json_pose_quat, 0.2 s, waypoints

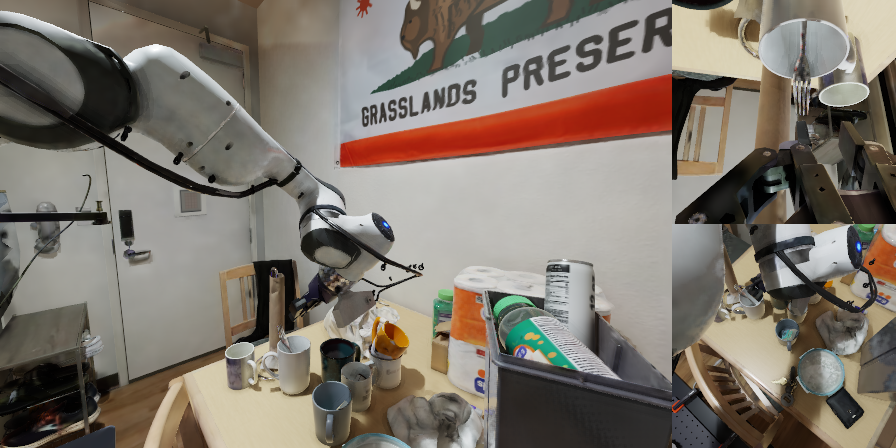R 587 111 220, -17 68 -72, -97 -24 0, 28. Camera 248 -463 534, 62 77 -12, 78 -63 0
{"arm": {"position": [0.587, 0.111, 0.220], "rotation": [0.233, -0.731, 0.570, 0.295], "gripper": 0.028}}

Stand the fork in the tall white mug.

{"arm": {"position": [0.572, 0.102, 0.223], "rotation": [0.219, -0.740, 0.568, 0.286]}}
